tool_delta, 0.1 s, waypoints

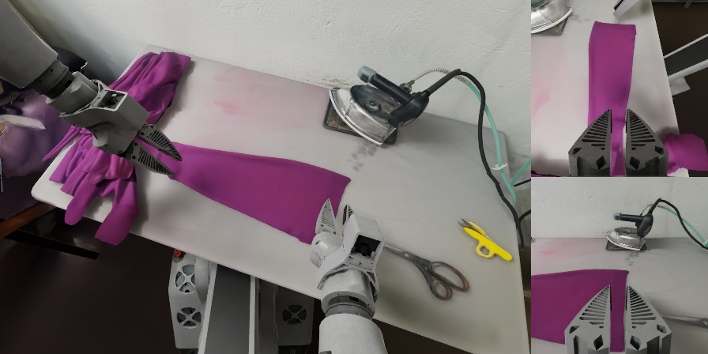R 172 492 134, 23 62 75, 96 0 -29, 34. L -217 486 240, 41 91 -12, -28 0 -96, 34. Base. Camera 552, 2 92 39, 100 -2 0

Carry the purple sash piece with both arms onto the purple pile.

R487496512501500498501 L498499513500500500499 B500500500
